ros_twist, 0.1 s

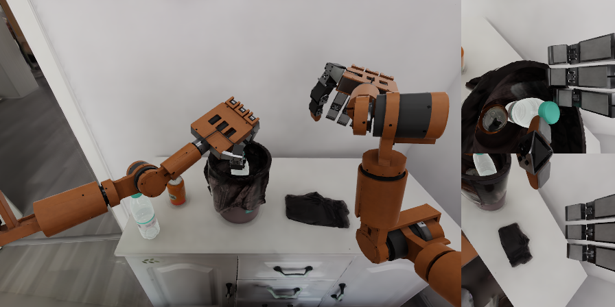R 610 -365 381, 6 37 -93, -2 93 37, 63, tips -134 -47 135, -162 -118 133, -143 -149 130, -118 -174 117. L 631 -111 254, 25 6 -97, 97 -8 25, 27, tips -134 62 126, -134 106 124, -98 120 122, -73 143 110. Base. Head -8 38. Camera 81 -9 695, 78 -11 -62, -14 -99 1

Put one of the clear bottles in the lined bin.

right_twist: {linear: {x: 0.000, y: 0.000, z: 0.000}, angular: {x: 0.00, y: 0.00, z: 0.00}}
right_gripper: {position: 0.063}
right_thumb: {thumb_x: 0.000, thumb_y: 0.000, thumb_z: 0.000}
right_index: {index_x: 0.000, index_y: 0.000, index_z: 0.000}
right_middle: {middle_x: 0.000, middle_y: 0.000, middle_z: 0.000}
right_ring: {ring_x: 0.000, ring_y: 0.000, ring_z: 0.000}
left_twist: {linear: {x: 0.000, y: 0.000, z: 0.000}, angular: {x: 0.00, y: 0.00, z: 0.00}}
left_gripper: {position: 0.057}
left_thumb: {thumb_x: -0.002, thumb_y: -0.019, thumb_z: 0.016}
left_index: {index_x: -0.149, index_y: 0.145, index_z: 0.046}
left_middle: {middle_x: -0.215, middle_y: 0.224, middle_z: 0.064}
left_ring: {ring_x: -0.192, ring_y: 0.215, ring_z: 0.065}
cmd_vel: {linear: {x: 0.000, y: 0.000}, angular: {z: 0.00}}
head: {pan: 0.00, tilt: 0.00}
